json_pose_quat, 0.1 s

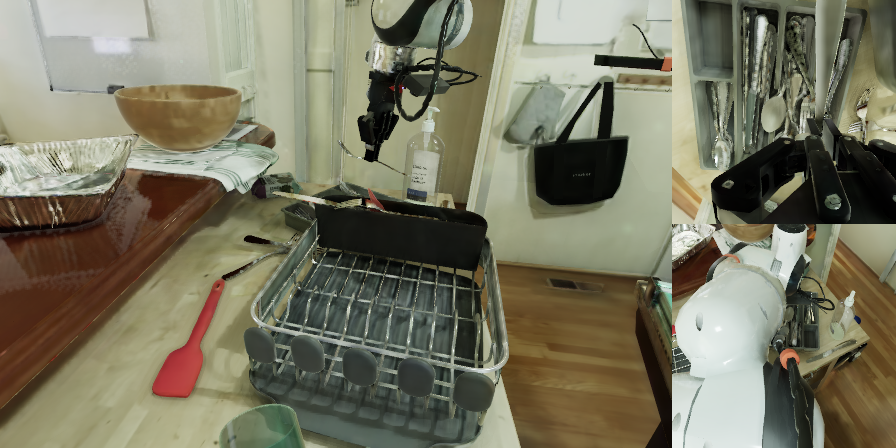R 661 -181 203, 12 5 -99, 17 98 7, 8. Camera 384 611 454, 37 -82 -45, -91 -42 3
{"arm": {"position": [0.661, -0.181, 0.203], "rotation": [0.057, 0.086, 0.994, 0.031], "gripper": 0.008}}

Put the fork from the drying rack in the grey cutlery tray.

{"arm": {"position": [0.667, -0.181, 0.163], "rotation": [0.063, 0.102, 0.991, 0.053], "gripper": 0.000}}
